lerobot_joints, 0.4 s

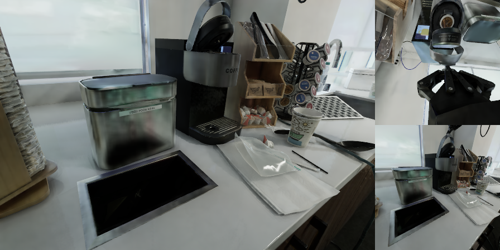R joints 2 4 3 -95 2 145 -5, 752 65 451, 70 9 -71, -13 99 -1, 0. Camera 284 482 320, 73 -53 -42, -57 -82 5
{"j1.pos": 2.3, "j2.pos": 4.2, "j3.pos": 2.5, "j4.pos": -95.3, "j5.pos": 2.4, "j6.pos": 144.5, "j7.pos": -5.1, "grip.pos": 0}

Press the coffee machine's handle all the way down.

{"j1.pos": 2.1, "j2.pos": -8.3, "j3.pos": 2.2, "j4.pos": -116.5, "j5.pos": 5.0, "j6.pos": 153.2, "j7.pos": -7.1, "grip.pos": 0}
